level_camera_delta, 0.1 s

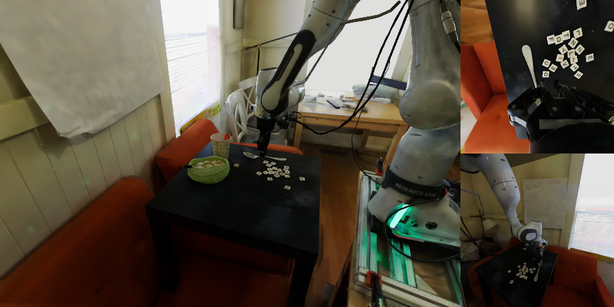R 145 470 877, 2 100 0, -38 1 -92, 28. Camera 518, 0 47 88, 100 0 0

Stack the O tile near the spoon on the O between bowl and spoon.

R505514502500506502499
